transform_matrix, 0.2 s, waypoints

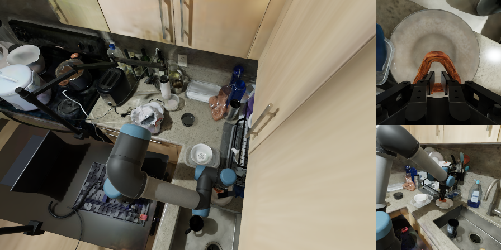R 383 -423 94, 0 0 -100, -76 65 0, 15. Camera 144 -368 1198, 35 28 -89, 64 -77 1
matrix: -0.653 -0.758 0.000 0.383 -0.758 0.653 -0.003 -0.423 0.003 -0.002 -1.000 0.094; gripper: 0.015

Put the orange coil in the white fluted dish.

matrix: -0.651 -0.759 -0.003 0.382 -0.759 0.651 -0.002 -0.423 0.003 0.001 -1.000 0.091
